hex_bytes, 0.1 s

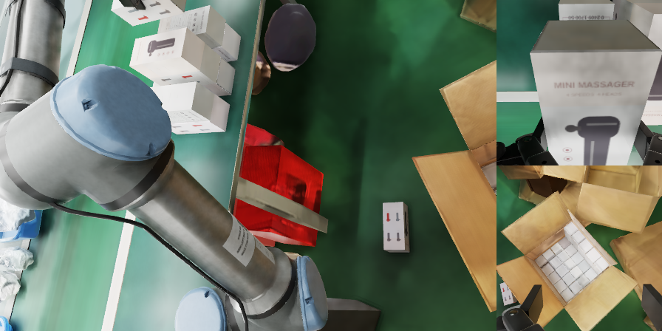R 188 436 96, 18 89 42, 93 -1 -38, 88. L -610 569 678, -36 93 5, -16 -1 -99, 74. Camera 1584, -49 81 32, 86 51 0

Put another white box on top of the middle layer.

80080080080080080000081480182380080080028E
